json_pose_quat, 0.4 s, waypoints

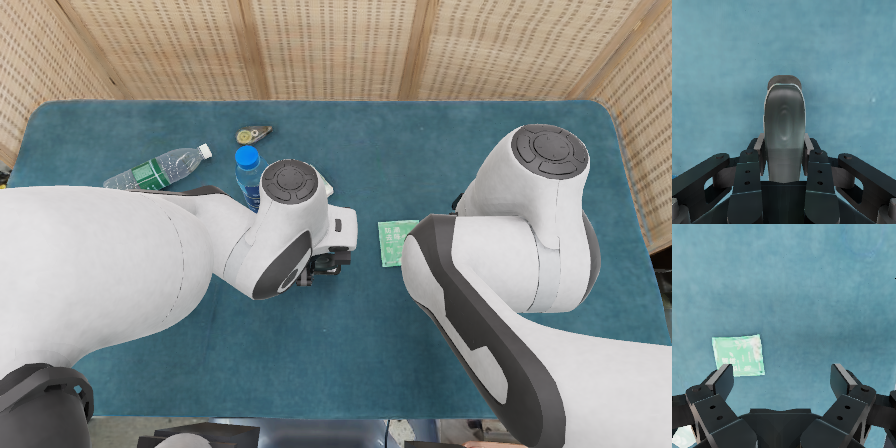R 380 -184 205, 1 0 -100, -100 -9 -1, 85. L 387 68 80, -1 0 -100, -100 -8 1, 29. Camera 147 -10 879, 37 4 -93, 8 -100 0
{"right": {"position": [0.380, -0.184, 0.205], "rotation": [0.004, -0.737, 0.676, -0.001], "gripper": 0.085}, "left": {"position": [0.387, 0.068, 0.080], "rotation": [0.004, 0.734, -0.679, -0.002], "gripper": 0.029}}

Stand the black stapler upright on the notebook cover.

{"right": {"rotation": [0.004, -0.737, 0.676, -0.002]}, "left": {"position": [0.386, 0.068, 0.084], "rotation": [0.001, 0.734, -0.680, -0.002], "gripper": 0.000}}
